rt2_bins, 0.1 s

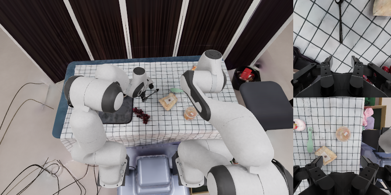R 327 -248 301, -1 1 -100, -100 -2 1, 85. L 443 65 54, 0 0 -100, -83 -56 0, 44. Camera -141 20 1128, 48 0 -88, -1 -100 -1

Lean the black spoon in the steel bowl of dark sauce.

0 128 128 128 128 128 128 0 135 119 128 128 128 129 122
